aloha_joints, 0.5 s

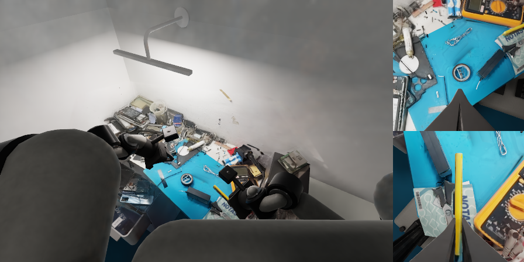R joints 18 48 -33 -148 28 73 14, 308 -57 98, 29 30 -91, 68 -74 -3, 7. L joints -9 78 -29 -132 26 25 -37, 424 153 176, 20 -59 -78, -95 -31 0, 0. Torso joints 720. Base. Camera 65 61 680, 70 0 -71, 1 -100 0
[-0.165, 1.359, -0.507, -2.298, 0.455, 0.444, -0.640, 0.00, 0.306, 0.831, -0.581, -2.580, 0.484, 1.274, 0.250, 0.08, 0.720, 0.000, 0.000, 0.000]

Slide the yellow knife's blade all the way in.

[-0.190, 1.362, -0.551, -2.296, 0.451, 0.444, -0.635, 0.00, 0.383, 0.852, -0.580, -2.555, 0.350, 1.213, 0.193, 0.00, 0.720, 0.000, 0.000, 0.000]
